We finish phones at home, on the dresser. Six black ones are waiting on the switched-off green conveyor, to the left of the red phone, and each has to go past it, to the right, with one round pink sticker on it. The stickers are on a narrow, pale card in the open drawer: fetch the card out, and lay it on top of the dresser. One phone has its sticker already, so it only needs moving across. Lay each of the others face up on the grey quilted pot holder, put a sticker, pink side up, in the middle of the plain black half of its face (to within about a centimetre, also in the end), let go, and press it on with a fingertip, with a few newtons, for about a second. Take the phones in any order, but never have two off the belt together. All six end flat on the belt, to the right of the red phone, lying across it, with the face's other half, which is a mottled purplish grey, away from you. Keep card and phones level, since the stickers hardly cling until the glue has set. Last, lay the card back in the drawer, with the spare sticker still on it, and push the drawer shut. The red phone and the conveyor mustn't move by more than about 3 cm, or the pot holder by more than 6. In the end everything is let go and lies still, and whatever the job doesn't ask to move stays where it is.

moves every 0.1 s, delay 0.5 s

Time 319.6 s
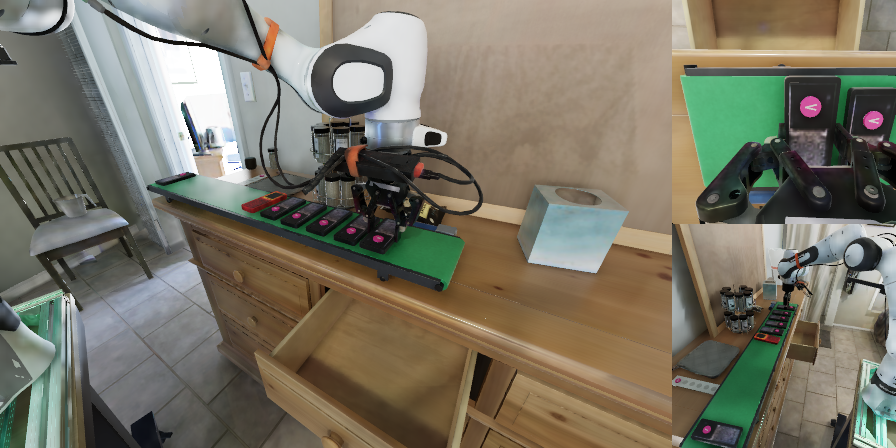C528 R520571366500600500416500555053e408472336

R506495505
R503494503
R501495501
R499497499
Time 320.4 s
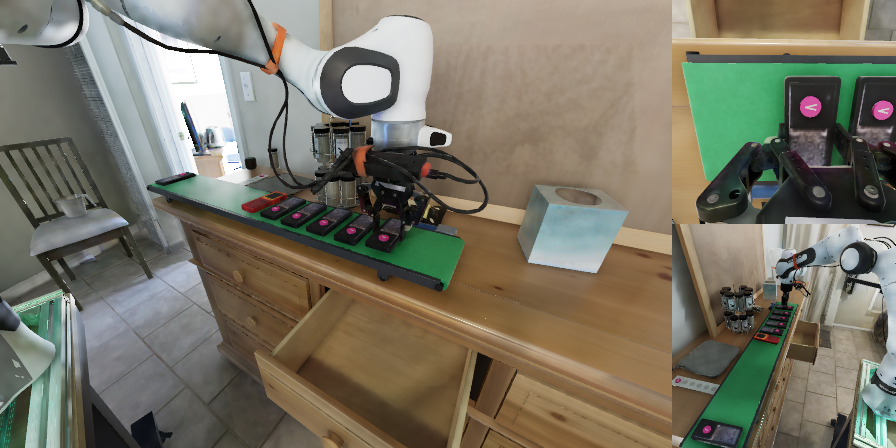C528 R523571368500600500416500554053e411475337

R498500500
R498500500
R498500500
R498500500
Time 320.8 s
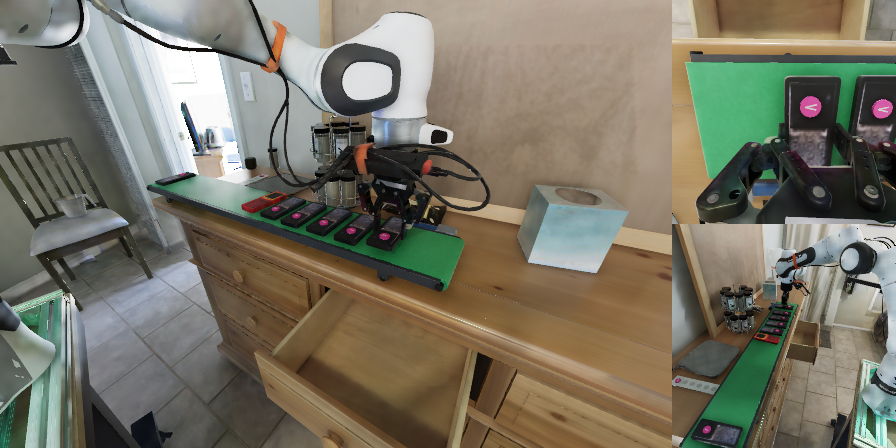C528 R523571368500600499416500554053e410475337

R498500500
R498500500
R498503500
R498505500
R499507501
R500507502
R502508502
R503509503
R504507503
R505506503
R505504503
R506504503
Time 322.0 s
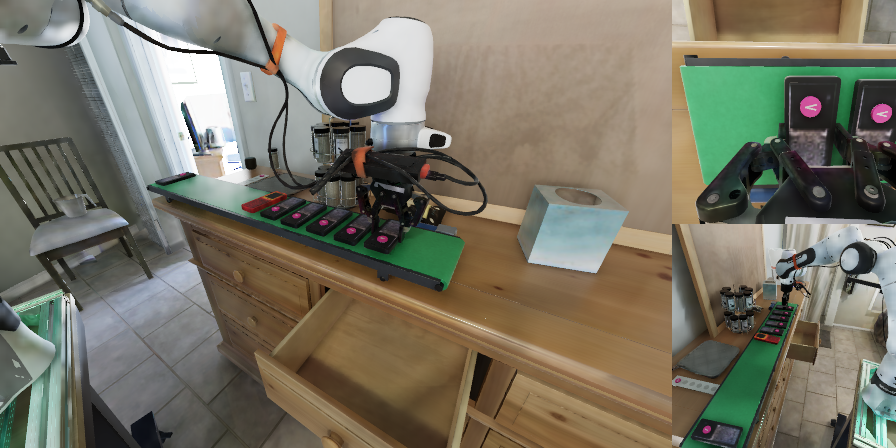C528 R522572368498600499416499554053e411475337

R506504503501500498514
R505503502501500498509
R504503502501500499509
R502502501
